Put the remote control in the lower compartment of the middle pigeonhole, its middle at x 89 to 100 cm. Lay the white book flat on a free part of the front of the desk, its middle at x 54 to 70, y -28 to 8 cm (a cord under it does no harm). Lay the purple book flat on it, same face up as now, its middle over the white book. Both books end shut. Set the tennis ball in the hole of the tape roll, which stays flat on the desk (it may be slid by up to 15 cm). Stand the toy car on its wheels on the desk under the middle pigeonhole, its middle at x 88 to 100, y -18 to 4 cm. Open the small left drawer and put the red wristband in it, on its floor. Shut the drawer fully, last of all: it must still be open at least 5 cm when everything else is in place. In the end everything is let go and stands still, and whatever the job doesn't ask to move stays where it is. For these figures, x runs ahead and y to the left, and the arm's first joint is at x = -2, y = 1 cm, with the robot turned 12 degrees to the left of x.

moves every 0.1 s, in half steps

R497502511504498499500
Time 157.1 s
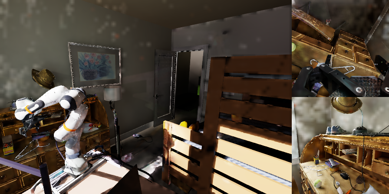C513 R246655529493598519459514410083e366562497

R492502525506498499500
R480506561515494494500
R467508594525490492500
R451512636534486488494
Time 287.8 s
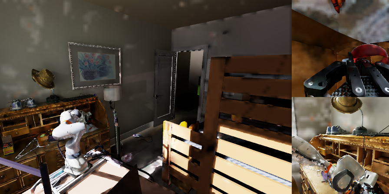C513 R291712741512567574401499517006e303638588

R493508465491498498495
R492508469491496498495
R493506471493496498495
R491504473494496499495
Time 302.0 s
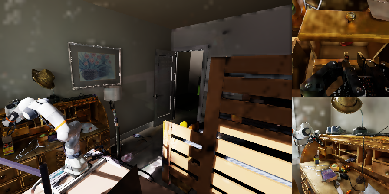C513 R141664596455577546430501429020e275590523

R600500422504498509500
R586518440502498508500
R573534453
R555550470
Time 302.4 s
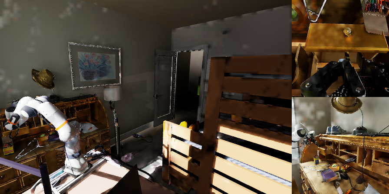C513 R149666589453574548430501429018e279583516

R540558480
R528558489
R517558494
R498546507
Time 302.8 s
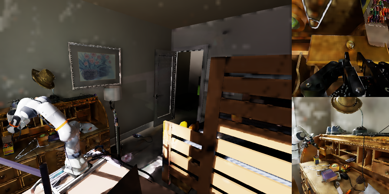C513 R152673588453575547430501429018e279584515

R480536521
R460522539
R442510551
R434506557
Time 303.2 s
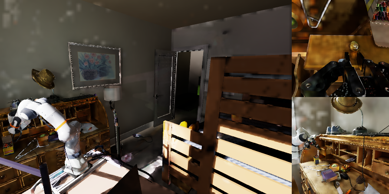C513 R147677594453574548429500429018e275590520

R430506558
R428506559
R426506559
R432506552
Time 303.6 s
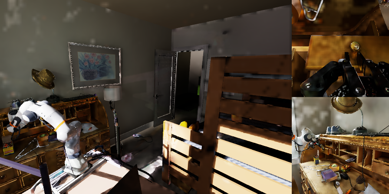C513 R139677602453574548429500430018e270597527

R437506546
R448506533
R457504525
R463504517
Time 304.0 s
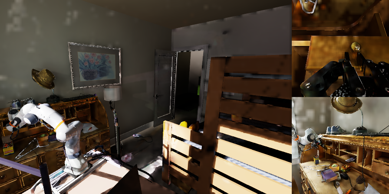C513 R134678608453574548429501430018e267605532

R468504512
R471504509498494500500
R473504509498494500500
R475504508498494500500
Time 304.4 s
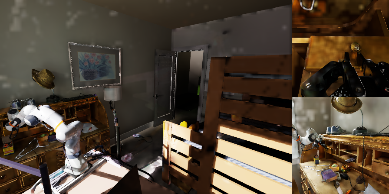C513 R131678610453574548428501430018e266609534

R477504508498494500500
R481504505498494500500
R484504502498494500500
R484504502499494502500
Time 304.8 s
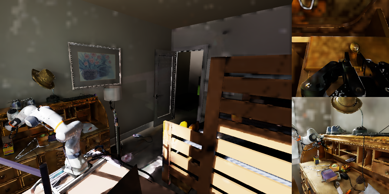C513 R130678611454575548428501430018e266612535

R486502503499494504500
R487502505499494504500
R489502505499494504500
R489502505499492504500
R489502505499492504500
R489502505499494504500
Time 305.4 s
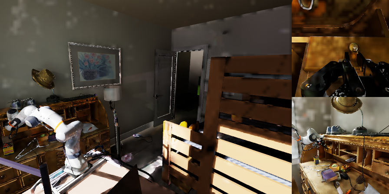C513 R129678611454575548428501430018e266612535

R489502505499494504500
R489502505499494504500
R489502505499494504500
R489502505499494504500
R489502505499494504500
R489502505499494504500
R502496491499494504500
R518490479499494504500
R549478455499494504510
R578468432499494502510
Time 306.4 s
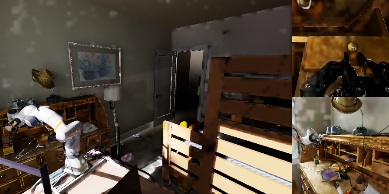C513 R130677609452573548429500429024e266609533

R610460418498496499536
R632454410497498497528
R638460415495500497540
R637468421495500497537
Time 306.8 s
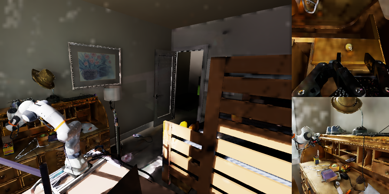C513 R140671600452573549430501429053e272594524

R618480434493498498535
R596490448494498499526
R573498462494498499517
R553500473496498501508
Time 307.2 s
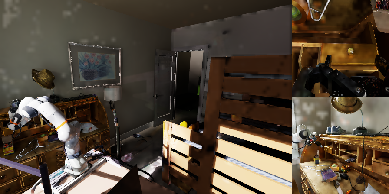C513 R149668595453574548430501429083e278585520

R540502478
R530500480
R526500481
R524498482
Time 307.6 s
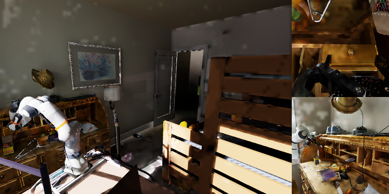C513 R151668594452573548430500429083e279583519

R525502486
R524508490
R521512495
R514512499
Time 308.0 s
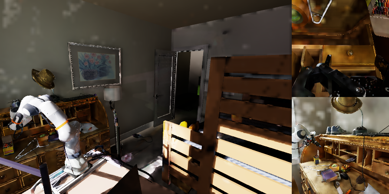C513 R154668592451574547430499428083e281581519

R505508503
R499504502
R495500503
R495500503
R495500503
R495500503
R495500503
R495500503
R495500503
R495500503
R495500503
R495500503
R495500503
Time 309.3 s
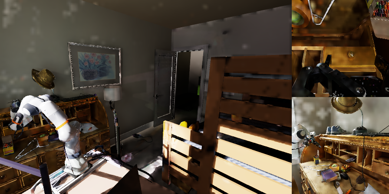C513 R154668592451574546430499428083e282581519

R495502503
R497504503
R497504503
hold
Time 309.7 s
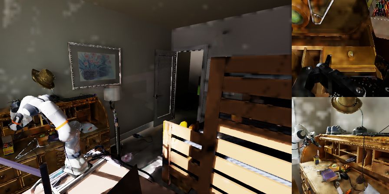C513 R154668593451574547431500428083e281581519

hold
hold
hold
hold
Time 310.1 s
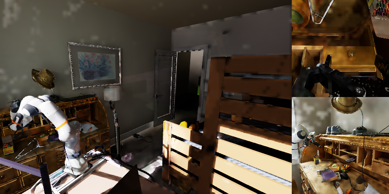C513 R154669593451574547430500428083e281581519

done
